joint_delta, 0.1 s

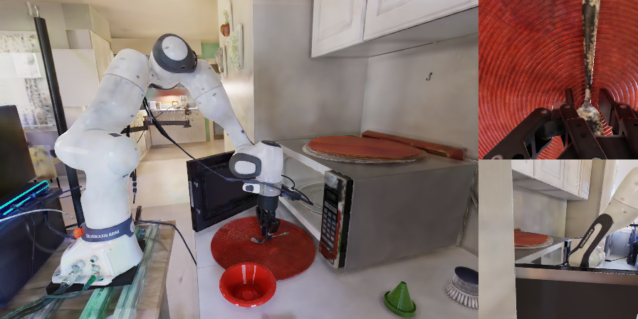R joints 53 34 -36 -132 44 151 146, 483 95 23, -2 -1 -100, 27 -96 0, 32. Camera 276 -637 526, 15 95 -27, 99 -16 -2

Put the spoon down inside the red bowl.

R483518520510534522461501
